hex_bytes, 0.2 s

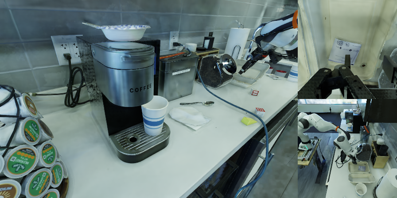R 614 297 904, -27 91 32, -76 1 -65, 52. Camera 387, 1 49 87, 100 -1 0

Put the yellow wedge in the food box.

935A9478470080B5ED69C
